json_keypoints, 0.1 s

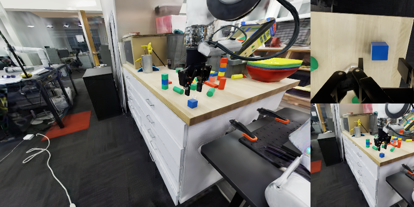R 318 227 67, 1 -2 -100, -3 100 -2, 57. Camera -9 534 249, 81 -34 -47, -41 -91 -6
{"arm": {"points": [317.2, 229.9, 186.8, 319.2, 188.7, 67.6, 316.9, 266.1, 66.0]}}

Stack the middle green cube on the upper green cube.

{"arm": {"points": [347.3, 229.6, 242.4, 349.6, 190.7, 122.6, 344.6, 267.2, 122.2]}}
